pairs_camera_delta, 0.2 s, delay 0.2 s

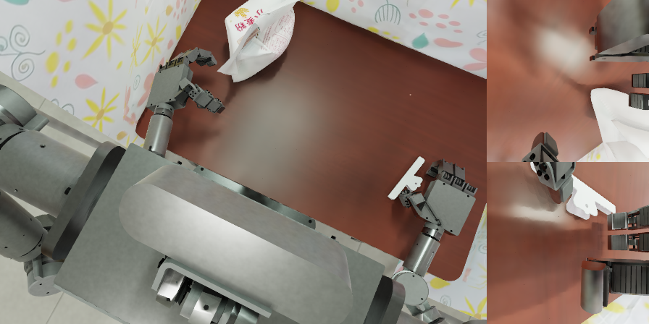R 493 69 902, 0 -10 99, -86 50 6, 64, tips -59 -55 143, -76 -128 142, -53 -148 141, -6 -90 64. L -90 -187 864, 72 25 65, -25 -78 57, 124, tips -62 49 146, -92 188 127, -71 214 122, -11 105 33. Camera 932, 0 -17 -99

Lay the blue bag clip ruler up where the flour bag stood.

R: position x=+0 y=+1 z=+4 rotation rx=+0.1 ry=+0.1 rz=+0.0 grip=+2 thumb thumb_x=+0 thumb_y=-1 thumb_z=+0 index index_x=+0 index_y=+0 index_z=+0 middle middle_x=+0 middle_y=+1 middle_z=+0 ring ring_x=+0 ring_y=+0 ring_z=-1 | L: position x=+0 y=+0 z=+0 grip=+1 thumb thumb_x=+0 thumb_y=+1 thumb_z=+0 index index_x=+0 index_y=+1 index_z=+0 middle middle_x=+0 middle_y=+0 middle_z=+0 ring ring_x=+0 ring_y=+0 ring_z=+0
